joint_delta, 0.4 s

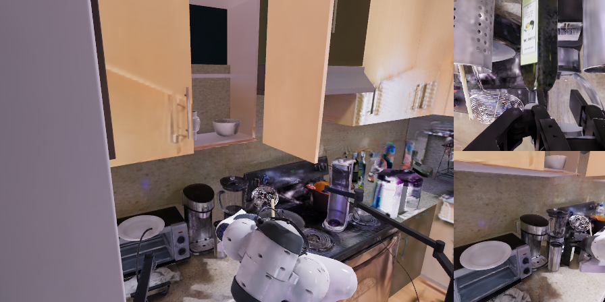R joints -62 -60 72 -165 -35 181 99, 476 -54 234, 62 -65 -43, 72 69 0, 33. Camera -437 655 926, 79 -56 -27, -58 -82 0

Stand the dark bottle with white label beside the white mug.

R494476506488517509496501
